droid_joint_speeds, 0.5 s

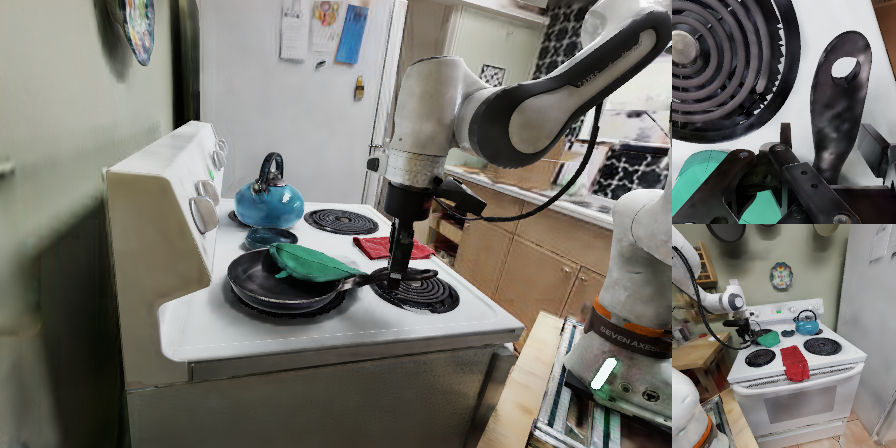R joints 22 -8 24 -137 3 131 11, 337 340 62, -1 -1 -100, -53 85 0, 53. Camera 104 813 320, 59 -74 -32, -75 -65 13

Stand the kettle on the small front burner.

[-0.14, 0.00, -0.14, 0.32, 0.02, -0.18, 0.24, 0.41]
